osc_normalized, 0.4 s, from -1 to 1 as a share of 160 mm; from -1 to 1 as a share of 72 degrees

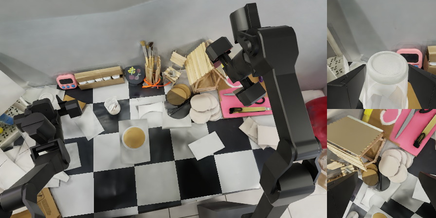R 434 -220 213, 27 -2 -96, -86 -45 -23, 84. L 486 351 105, 92 29 -28, 26 -95 -15, 54. Camera 149 4 750, 37 -5 -93, -13 -99 0

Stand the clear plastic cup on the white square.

[0.000, 0.000, 0.000, 0.000, 0.000, 0.000, -1.00, -0.023, -0.227, 0.066, 0.187, 0.032, -0.110, -0.26]
